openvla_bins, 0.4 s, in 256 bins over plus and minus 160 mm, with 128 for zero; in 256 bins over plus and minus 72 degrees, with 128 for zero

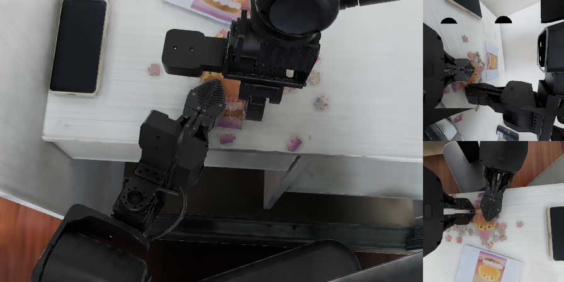R 66 -57 817, 0 25 97, 12 -96 24, 9. L 4 -79 823, 37 -70 61, 91 40 -10, 0. Camera 797, 0 -25 -97

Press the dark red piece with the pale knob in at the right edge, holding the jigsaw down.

129 131 134 128 128 128 10 128 128 128 128 128 128 0
